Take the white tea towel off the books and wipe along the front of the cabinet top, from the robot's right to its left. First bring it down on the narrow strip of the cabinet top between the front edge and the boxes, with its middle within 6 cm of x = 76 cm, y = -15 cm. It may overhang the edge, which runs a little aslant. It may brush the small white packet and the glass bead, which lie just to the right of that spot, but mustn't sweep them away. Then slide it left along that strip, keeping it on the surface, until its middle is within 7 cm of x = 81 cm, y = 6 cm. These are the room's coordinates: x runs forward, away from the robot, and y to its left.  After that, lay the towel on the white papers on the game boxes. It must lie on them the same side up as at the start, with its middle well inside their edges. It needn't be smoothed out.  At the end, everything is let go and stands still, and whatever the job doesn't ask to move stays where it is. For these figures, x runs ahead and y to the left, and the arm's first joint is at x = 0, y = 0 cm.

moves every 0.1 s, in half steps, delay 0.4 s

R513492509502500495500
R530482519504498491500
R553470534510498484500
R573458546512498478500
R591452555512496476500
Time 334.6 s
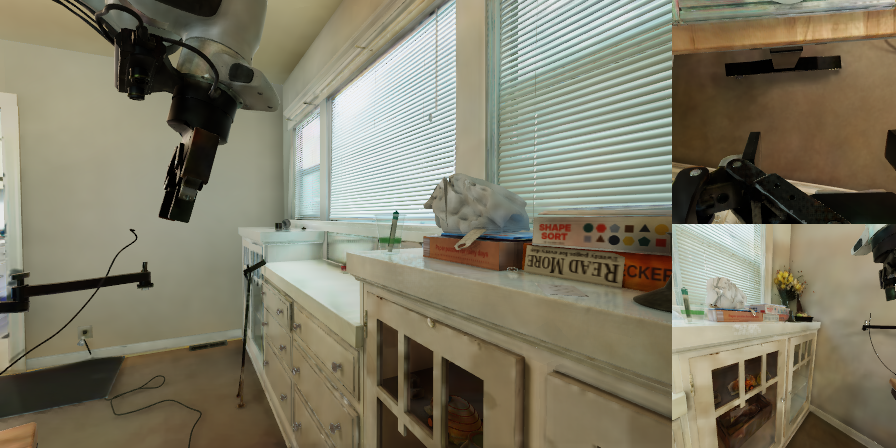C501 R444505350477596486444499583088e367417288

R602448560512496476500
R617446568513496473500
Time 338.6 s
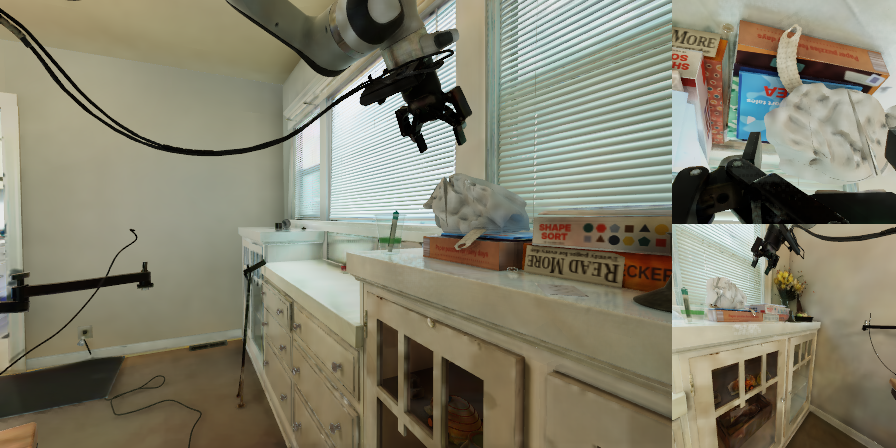C501 R552470418544584532441500581088e425423331

R521574595528442475500
R521572586527446478495
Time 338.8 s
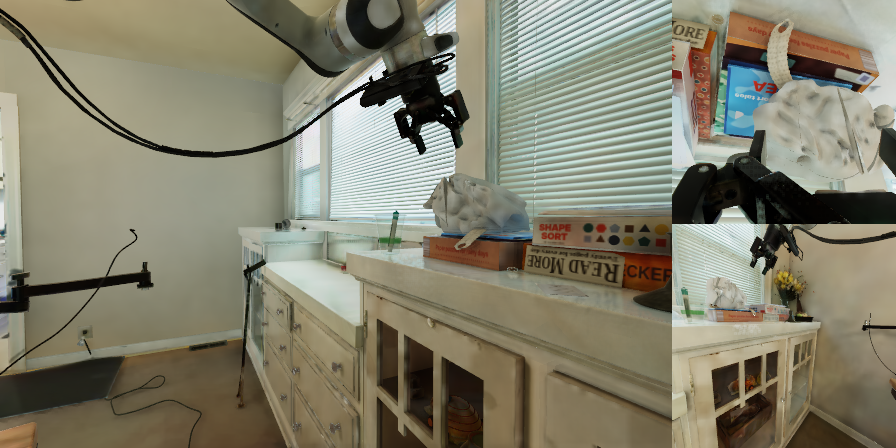C501 R552470420543583535437499578082e425423331

R524566578526450480500
R525564572525454483500
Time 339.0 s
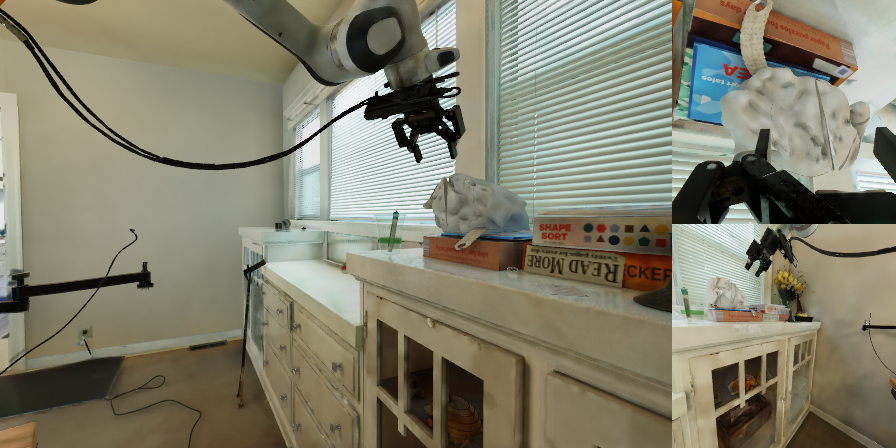C501 R552474429540577549424498565076e427425332

R528566569526456485500
R526572565525458487500
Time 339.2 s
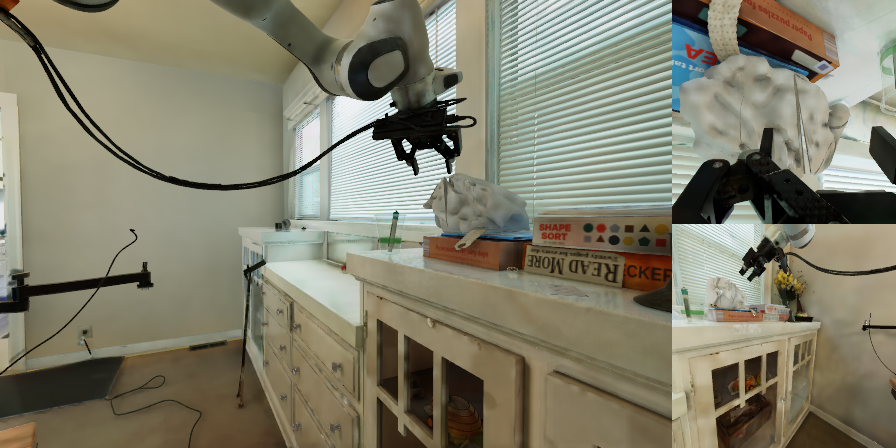C501 R552481436535572560415497552071e432428332

R524578560523458493500
R523568549520464495500
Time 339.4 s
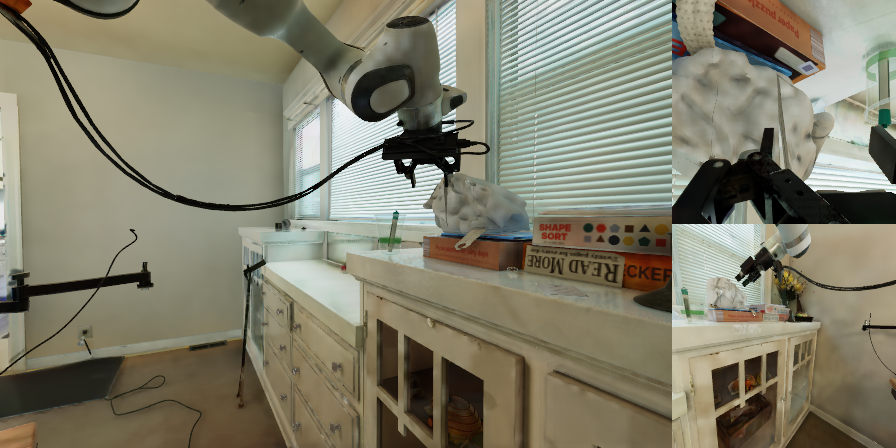C501 R552486441528567569408498540070e437431332

R523554542516472496500
R520530530513484498500
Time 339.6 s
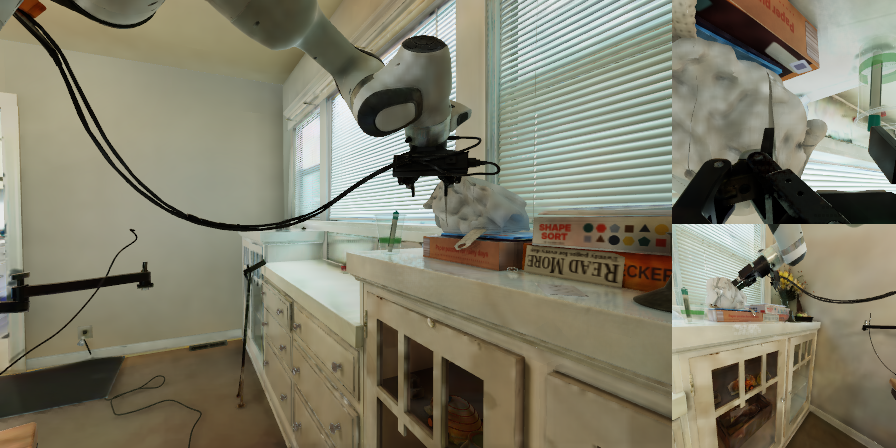C501 R553492446522562575404499529070e442436332

R514512522508492498500
R508498516506496499500
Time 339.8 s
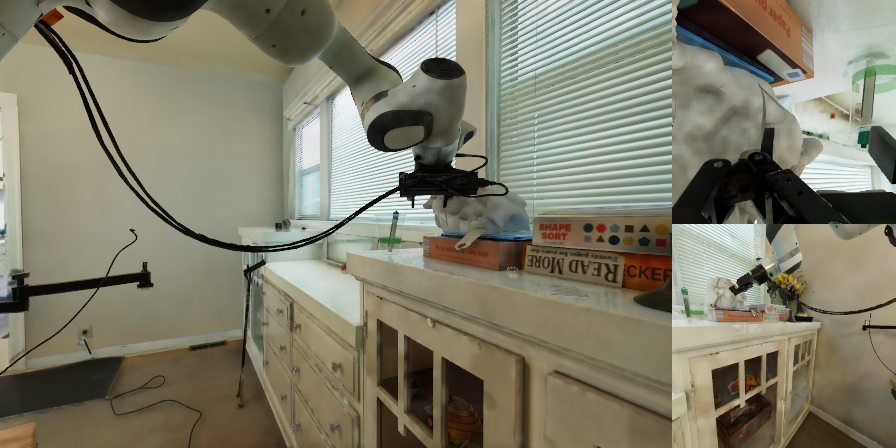C501 R553496449516559579402499520070e446440332

R505494511
R504496507
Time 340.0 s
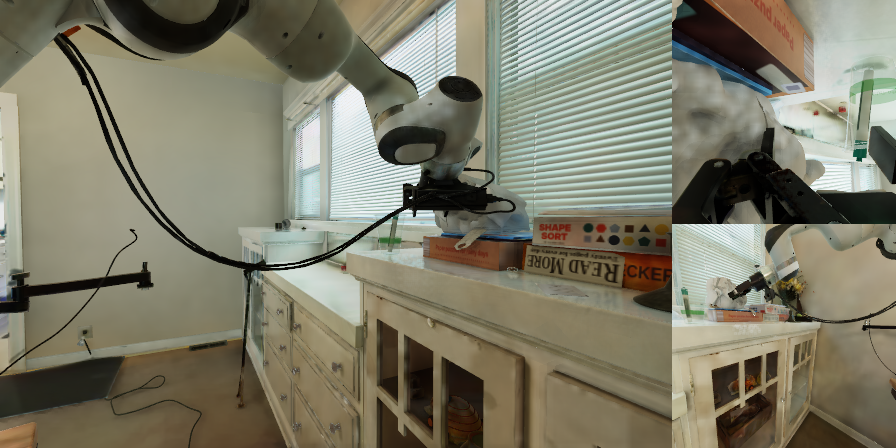C501 R554503451508556583401499511070e452447333

R503502505
R502506504
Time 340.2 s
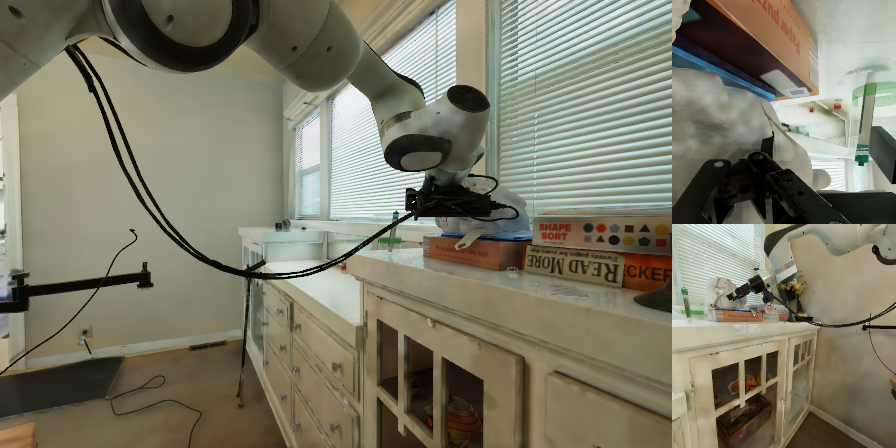C501 R555504453507554584400499509070e454449333

R501506502
R502504499
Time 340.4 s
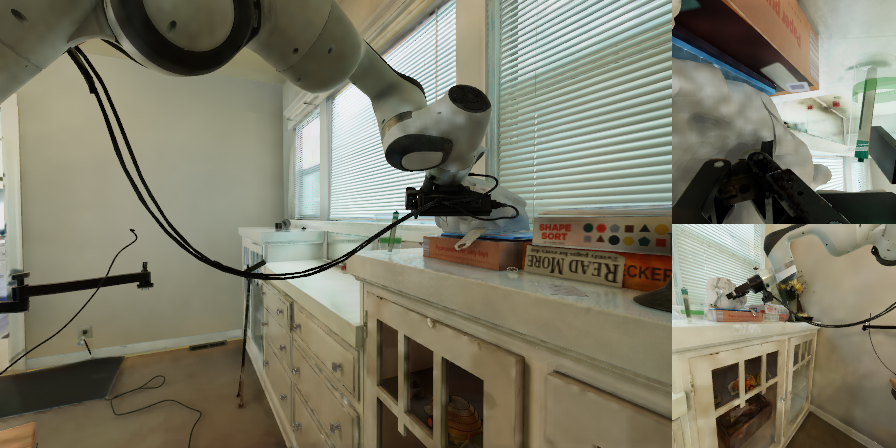C501 R555503453506553584400500508070e454450333

hold
hold
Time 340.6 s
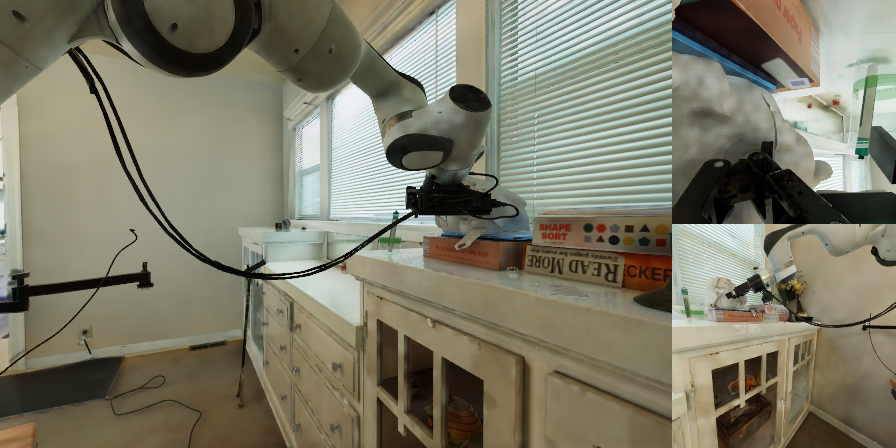C501 R555503454506553585400500508070e454450333

hold
hold
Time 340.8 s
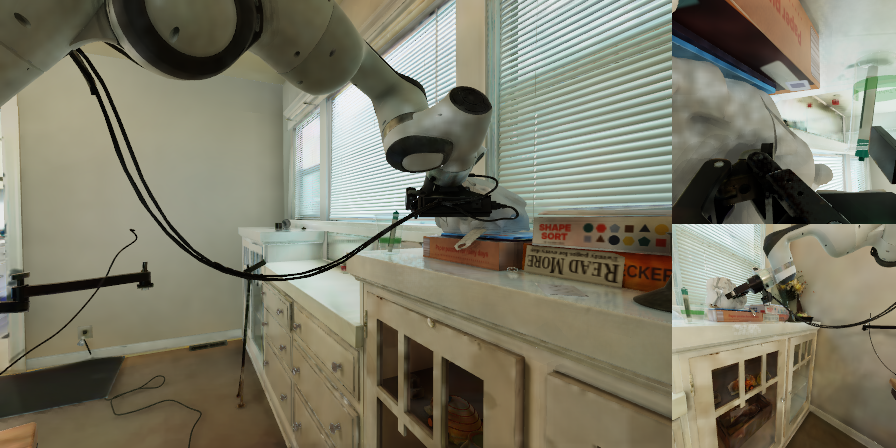C501 R555503454506553585400499508070e455451333

hold
hold
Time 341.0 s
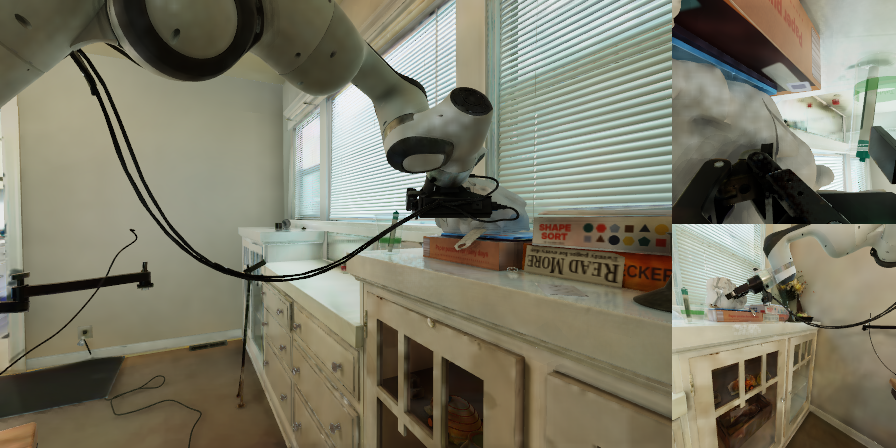C501 R556503454506553585400499508070e455451333

R499516503
R498526505
R498528505
R500532504
R500530504
R503526505498504496500
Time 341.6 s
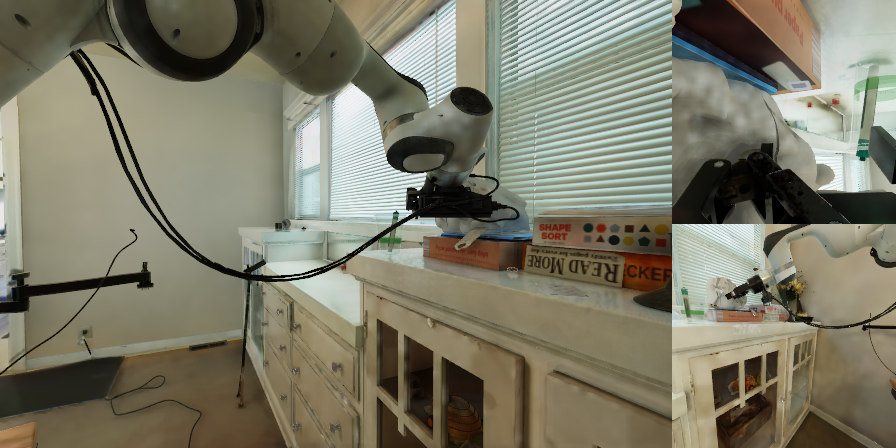C501 R556504454506553585400499508070e455451333

R503524505
R504522504
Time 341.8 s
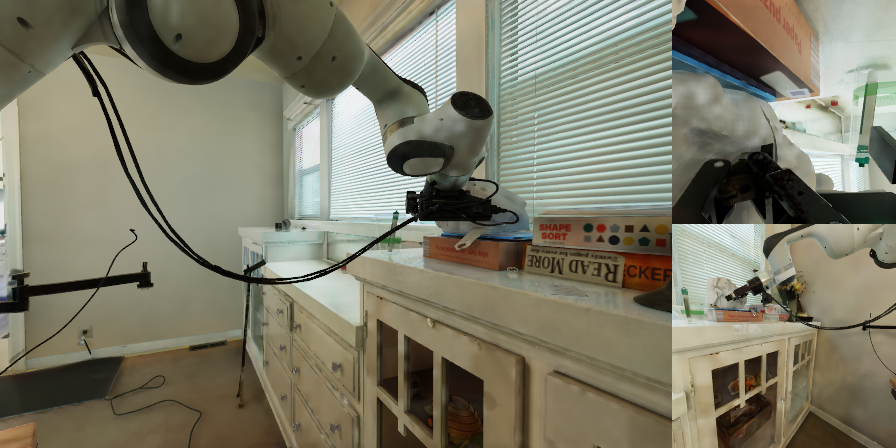C501 R555505454506553585400499507070e455452334

R502524504
R502524504
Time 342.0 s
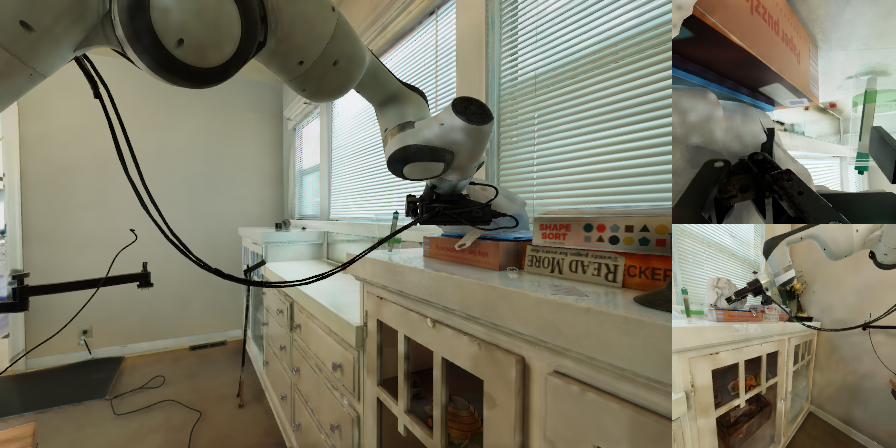C501 R555508454505553585400499506070e456453334

R501520502499504498460
R501518502499504498460
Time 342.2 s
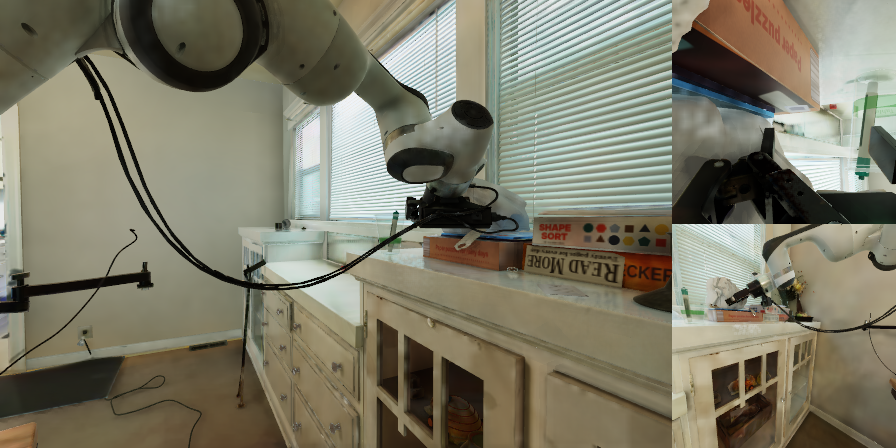C501 R555509454505553585400499506070e456453334

R501516502499504498460
R501514502499504498460
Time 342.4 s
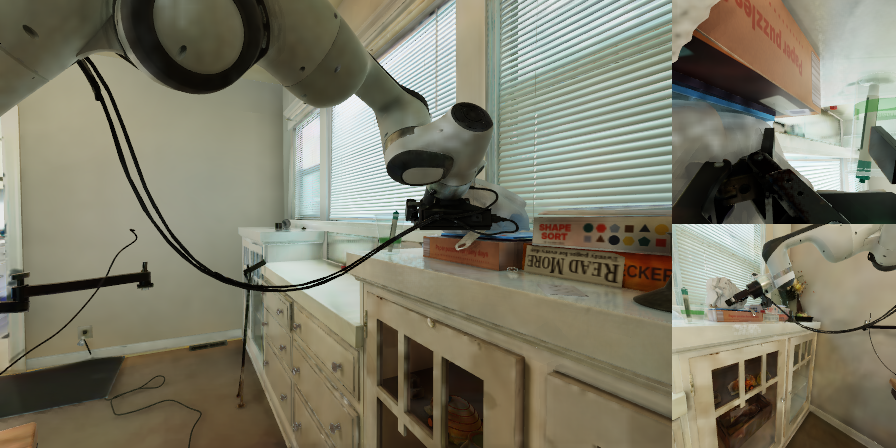C501 R555510455505553585400499506070e456454334

R501512502499504498460
R501510502499504498464
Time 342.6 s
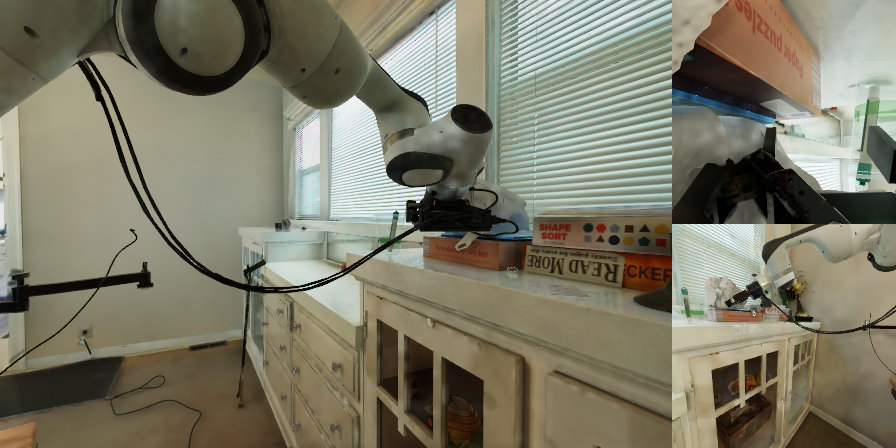C501 R555510455505553585400500506062e456454334

R501510502500504500475
R498508501498504501485
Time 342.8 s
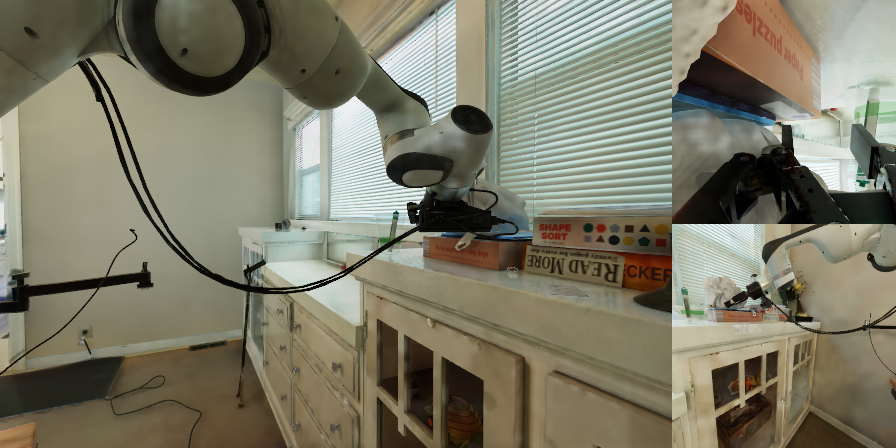C501 R555511455505553585400500506041e456454334

R498504501498502501488
R497502499498502501488
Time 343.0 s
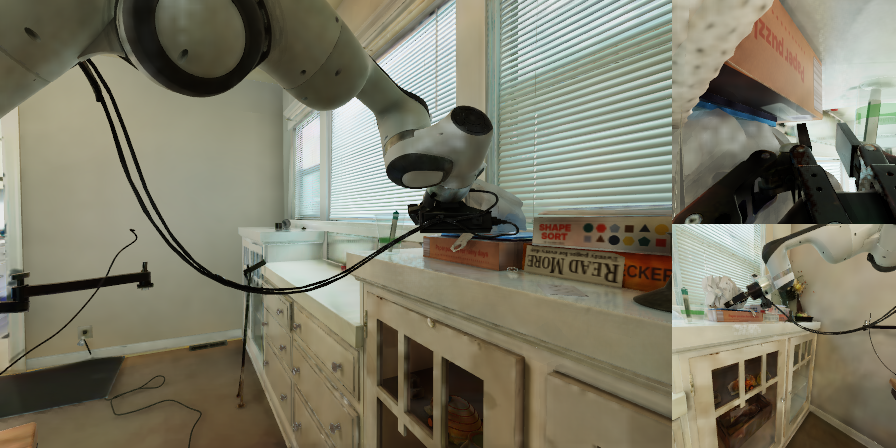C501 R556511455506553585400500507020e456454334

R499502498498500501488
hold
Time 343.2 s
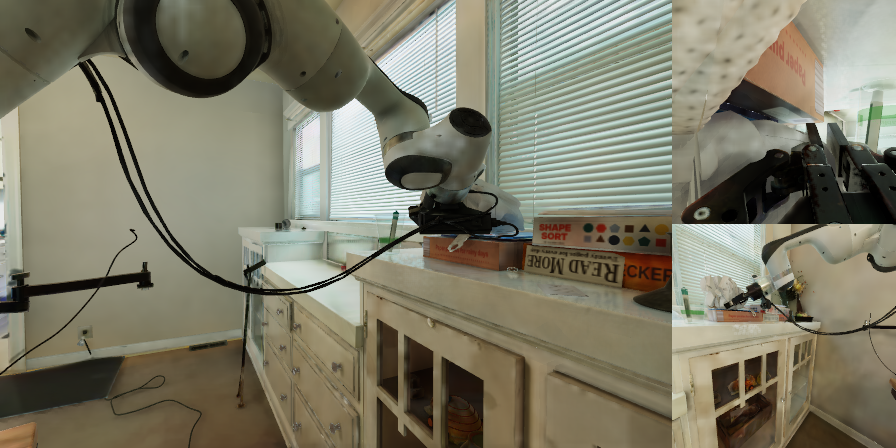C501 R556512455506553585400500508012e456454334

hold
hold
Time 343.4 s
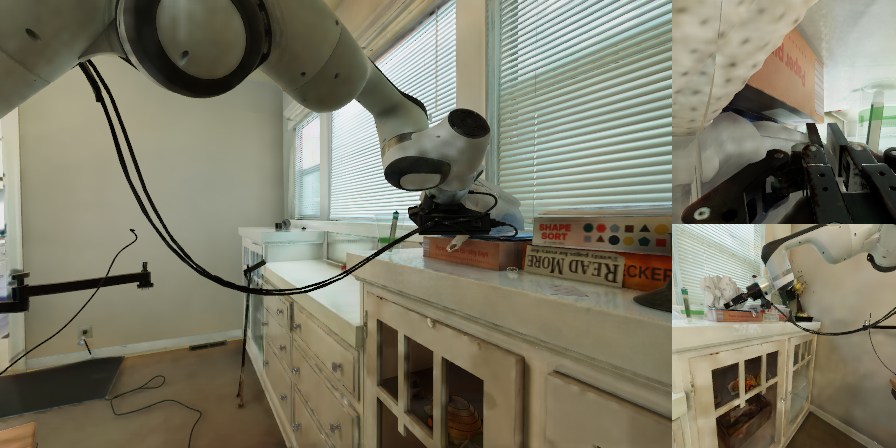C501 R556512455507553585400500508012e456454334

hold
hold
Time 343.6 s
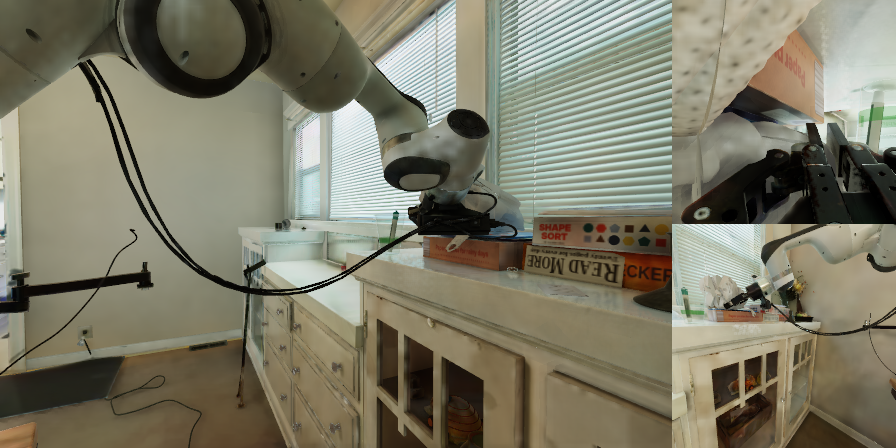C501 R556512455507553585400500508012e456454334

hold
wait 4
R499476498
